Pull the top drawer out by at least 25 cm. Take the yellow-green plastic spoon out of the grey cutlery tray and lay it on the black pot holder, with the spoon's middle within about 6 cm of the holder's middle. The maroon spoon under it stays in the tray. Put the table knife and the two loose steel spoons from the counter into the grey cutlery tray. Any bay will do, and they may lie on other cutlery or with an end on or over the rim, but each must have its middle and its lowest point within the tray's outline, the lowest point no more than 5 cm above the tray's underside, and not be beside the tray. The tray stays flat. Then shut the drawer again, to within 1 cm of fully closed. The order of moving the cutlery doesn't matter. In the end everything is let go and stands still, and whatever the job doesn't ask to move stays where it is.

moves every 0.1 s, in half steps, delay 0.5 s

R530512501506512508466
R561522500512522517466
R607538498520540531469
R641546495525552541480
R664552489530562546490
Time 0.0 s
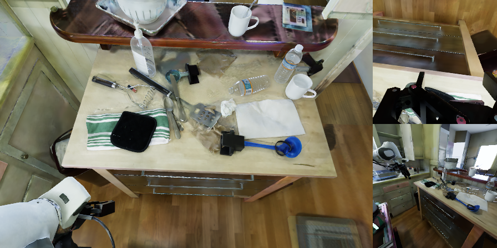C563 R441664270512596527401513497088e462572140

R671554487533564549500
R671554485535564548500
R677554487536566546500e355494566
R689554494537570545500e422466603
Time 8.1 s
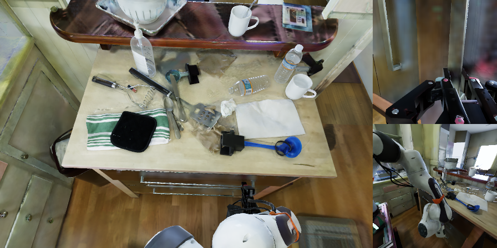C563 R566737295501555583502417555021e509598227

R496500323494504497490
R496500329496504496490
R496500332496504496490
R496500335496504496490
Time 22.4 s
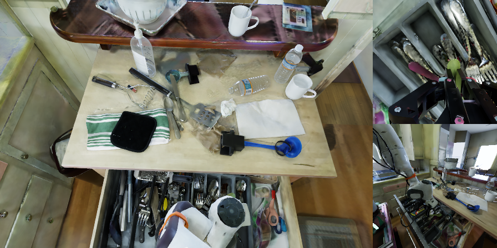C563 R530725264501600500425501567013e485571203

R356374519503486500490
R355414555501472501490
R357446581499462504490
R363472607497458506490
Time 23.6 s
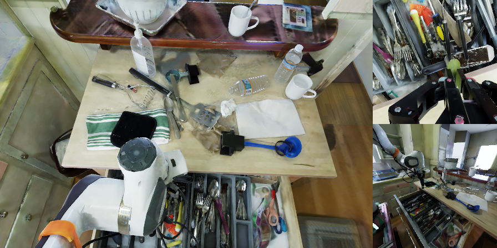C563 R478682292503600504407502538013e465564183

R428540586492474503490
R449554559493482502490
R462560542493488502490
R473554524496492501490
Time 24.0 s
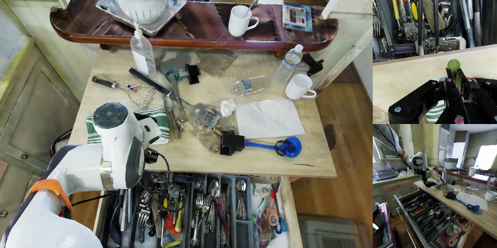C563 R462683312502600503401501515013e467568200

R480548517
R485528510
R487512507
R487500504
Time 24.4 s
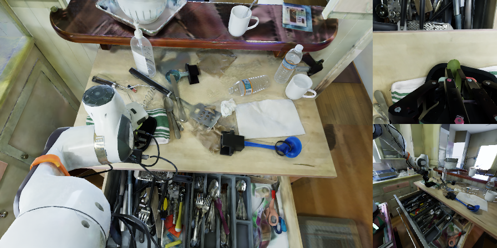C563 R454690322501600501400501506013e468573213

R489496503
R489496503
R489496500
R490498502
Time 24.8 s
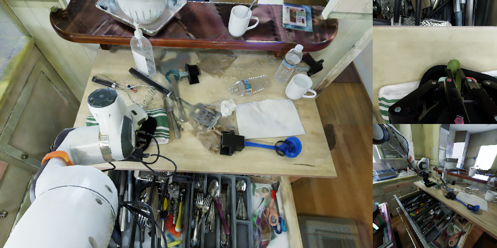C563 R453696324501600500400501504013e468576218

R494498500
hold
hold
hold
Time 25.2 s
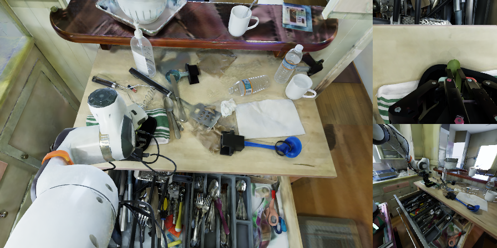C563 R452696324501600501400500504013e468576218

hold
R501500499499500501519
R500500497499500501519
R500500497499500501519
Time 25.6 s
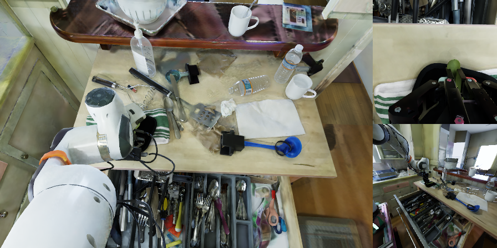C563 R451696325500600501400500503013e468576218

R499500499499500501510
hold
hold
hold
hold
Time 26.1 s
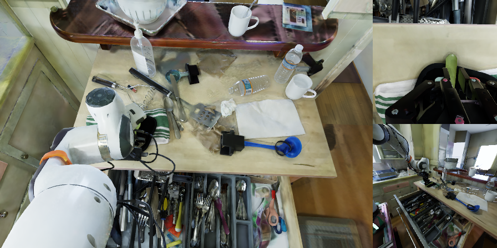C563 R451696325501600501400501503031e468576218

hold
hold
hold
R501470501
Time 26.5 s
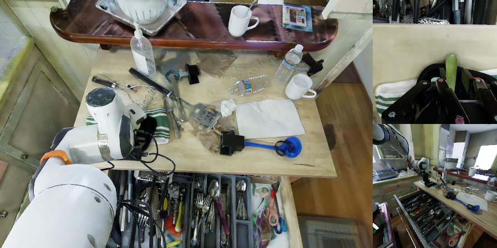C563 R451696324501600501400501503032e468576218

R504440504
R536424529503494500518
R566416553506486500518
R602440576508482500515
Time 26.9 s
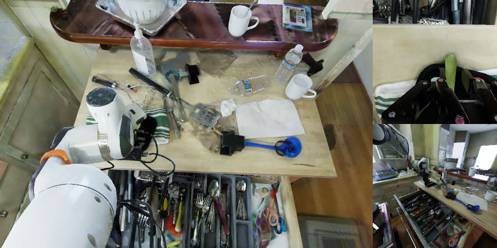C563 R451696324500600500400500504032e468576218

R623470594508478500505
R632498608510476501500
R631516618509474503500
R621522617507476501500
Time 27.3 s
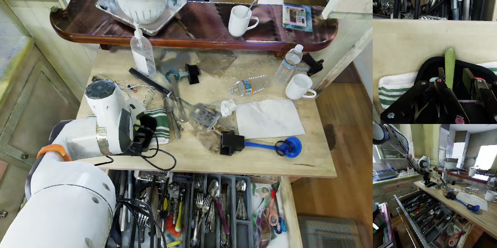C563 R454688328500600501400500501045e469576219

R609520614507478501500
R586514598507482501500
R568508582506484503500
R540504556504490501500
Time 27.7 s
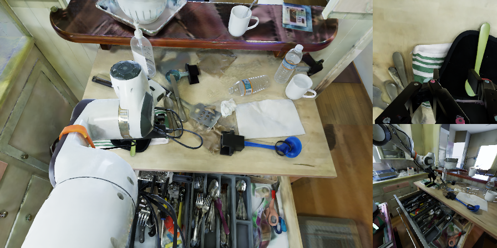C563 R473683341500600506401500489050e473580223

R520500536501494501500
R507498521
R502496513
R500496508
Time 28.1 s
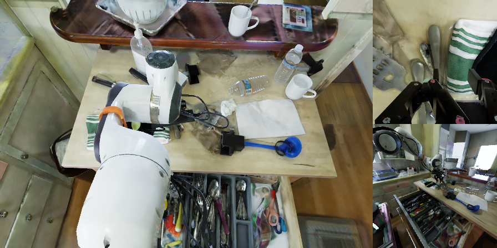C563 R488686355498600509402500479050e479588232

R499496507
R500498506
hold
hold
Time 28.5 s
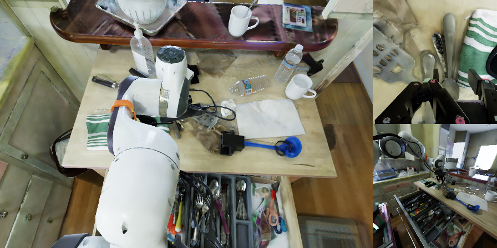C563 R491686358498600509403500477050e481592236

hold
hold
hold
hold
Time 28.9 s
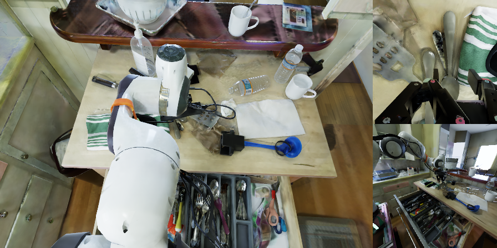C563 R490685359498599510403500476050e481592236

hold
hold
hold
hold
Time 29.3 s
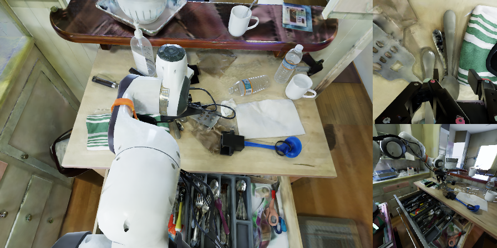C563 R490686359497599510403500476050e481593236

R495520511501494499471
R490538524501490499471
R489554528501488499475
R492564534501490499485
R495562531503492497495
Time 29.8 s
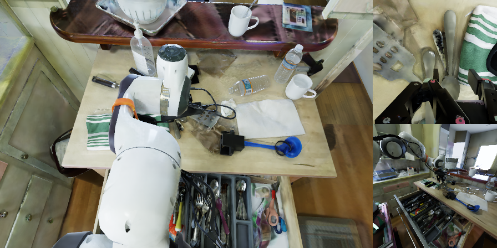C563 R491686359497599510403499477050e481593237

R498554525506496497500
R499542521506498497500
R499534516
R500520514
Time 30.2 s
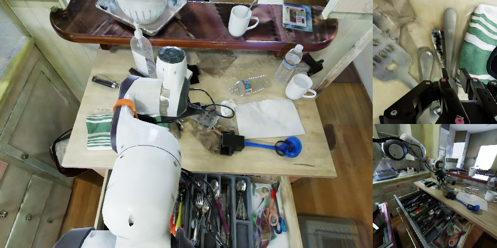C563 R489691360496600508404498472021e482596239

R500510511
R500504511
R500504511
R500504511504500496479
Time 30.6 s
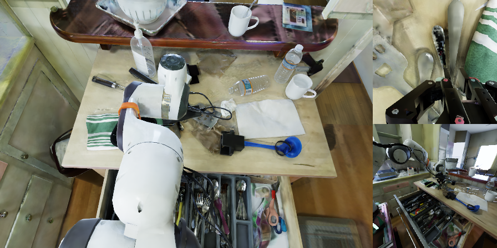C563 R489699362495600508404498471021e482600241

R500504511504500496479
R500504508503500497483
R501504504501500496491
R503504503500500497491
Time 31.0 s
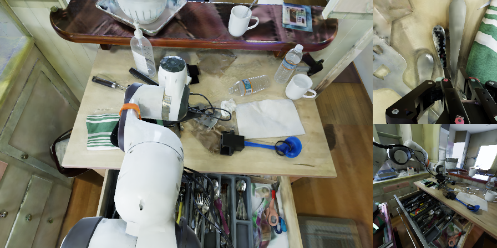C563 R489700362495600509404498471021e482600242

R504504501500500497491
R503504500
R504504499
R503504497
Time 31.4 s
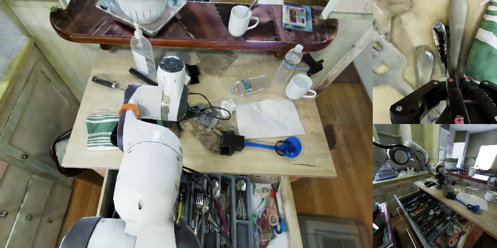C563 R488700363496599510405499470008e482600242

R503504497
R501478496
R501452493
R500432492
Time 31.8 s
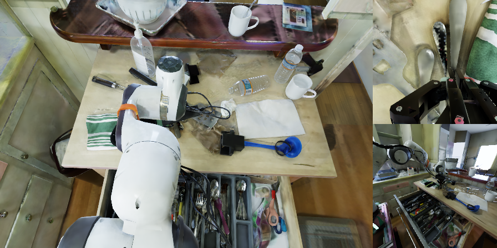C563 R488700364497599510405500469008e481600242

R497416489
R494426483
R494442480
R491460480
R491472480
R491476480
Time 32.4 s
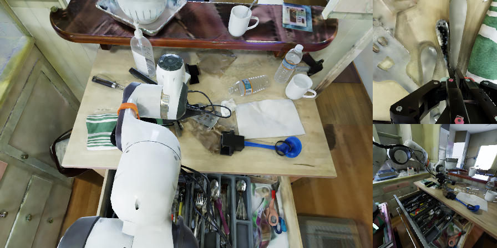C563 R489696365498599511405501470008e481600242

R491476480
R491476483
R491482486
R491490489
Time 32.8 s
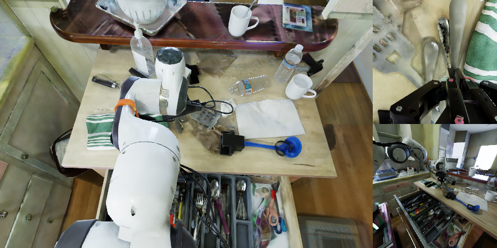C563 R490692365498599512405502470008e481598241

R493498493
R494504494
R496506499
R497504500
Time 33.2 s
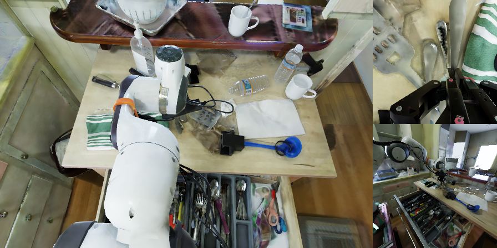C563 R490689363499599510405502470008e481597240

hold
R501500504
R501498504
R501498504
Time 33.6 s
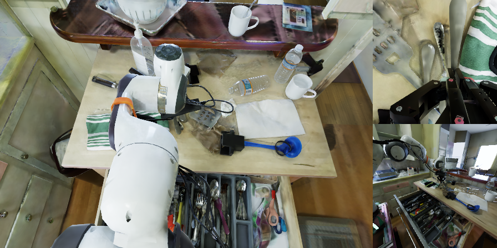C563 R489689362498600509405501470008e481596239

R501498504
R501500504
R501500504
hold
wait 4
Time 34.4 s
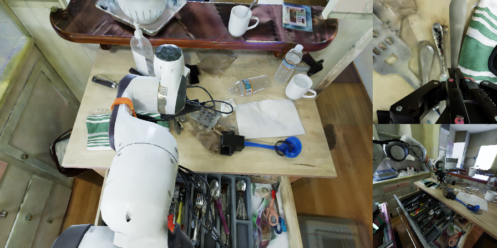C563 R489689362498600510405501470008e481596239

hold
R509484473
R520468447
R539460399500506500491
R554456358500510500491
R562466324500516500491
R566478302500518500491
R566488291500520500491
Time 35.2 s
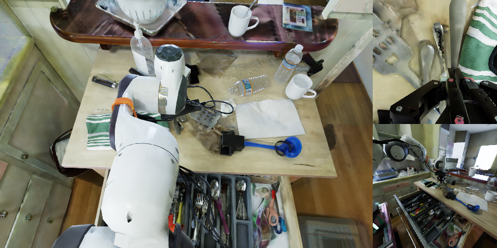C563 R490688361497599510404500471008e481593237

R569494288500520497491
R568494290500520497491
R566494294503520497491
R563490300503520497491
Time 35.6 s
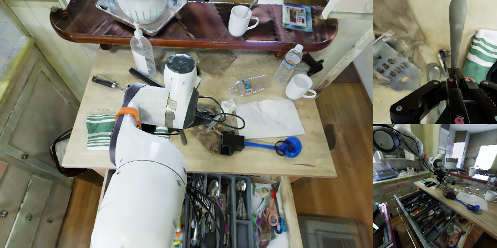C563 R499683344497599511402499478008e481582224

R564488305504520499491
R564490308504520499491
R562492312504520499491
R560520327504520499491
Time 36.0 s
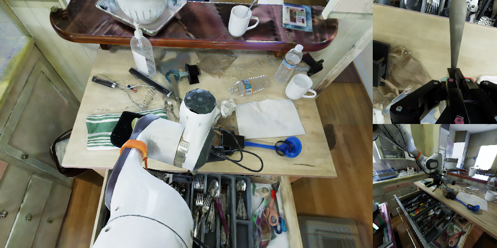C563 R510684316498599510401499489008e478571206

R554546341504520499491
R539590385504512499491
R529624422504506499491
R516648466
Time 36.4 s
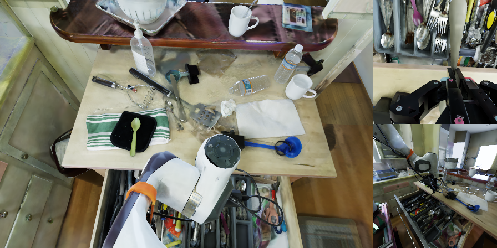C563 R521685288499599510400499501008e473565190

R514664494
R516670510
R517672520
R516648524
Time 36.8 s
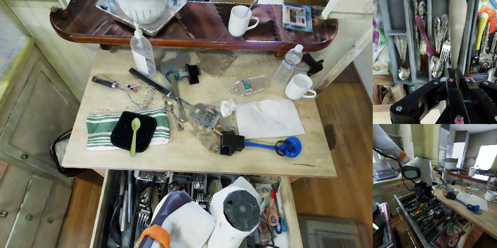C563 R528696267501599512401500510008e472564184

R516624529
R519596532
R520576531
R519564527
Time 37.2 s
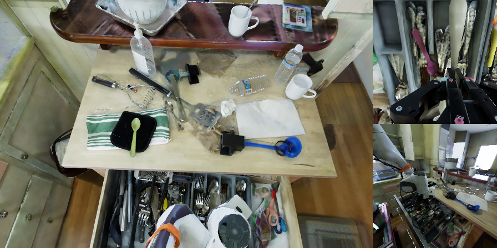C563 R529718263502599513401500512008e481568196

R517558525
R514542522
R514528522
R512516522
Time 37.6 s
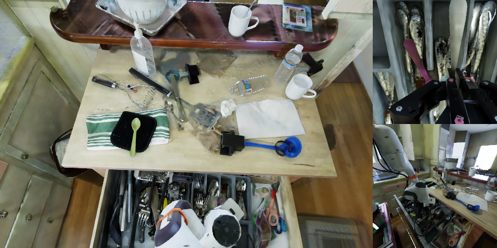C563 R529734264502599511401500511008e490575210

R512508522
R510504521
R512504520
R510506515
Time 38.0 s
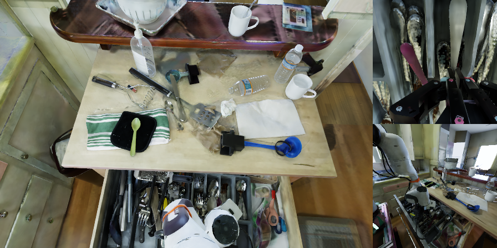C563 R529741264502599511401500511008e495580215

R507506510
R503506506
hold
hold
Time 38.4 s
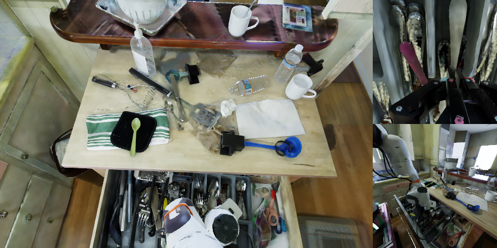C563 R530741265502599512401501510008e496581216

hold
R496498499
R497498497
R497498497
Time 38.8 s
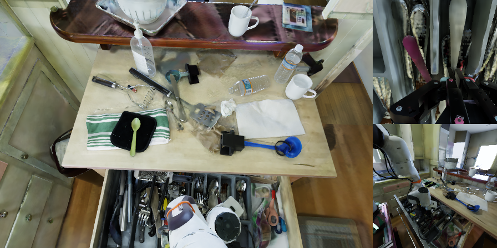C563 R531742267502599512400500510008e497582217

R497498497
R497498497
R497498497
R497498497
R497498497
R497498497
R497498497
R497498497
hold
hold
R499498499500500500514
R499496499500500500512
R500496500500500500512
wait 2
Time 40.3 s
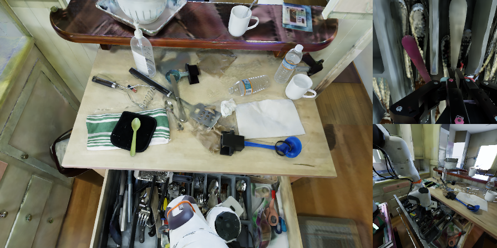C563 R531742267501599512400500510008e497582217

hold
hold
hold
hold
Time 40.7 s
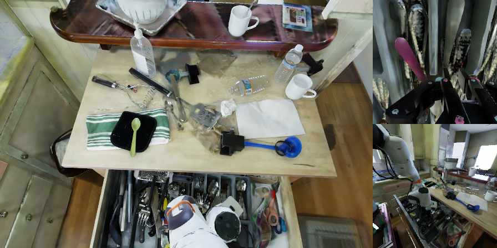C563 R531742267501599512400500510021e497582217

hold
hold
R501468499
R501434499
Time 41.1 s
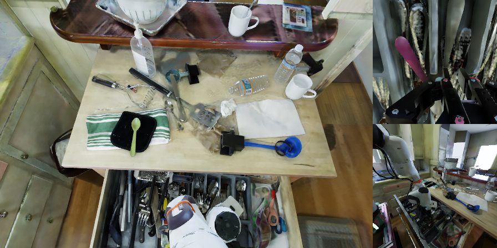C563 R531742267501599512400500510021e497581216

R500382500
R497340500
R492312500
R489298495
R483298506
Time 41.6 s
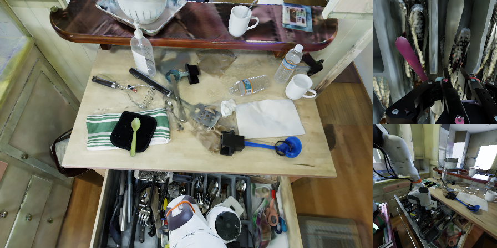C563 R531740267501599512400500510021e494579213

R480306517
R473334560503496497519
R469360598503492497519
R464408641503488497516
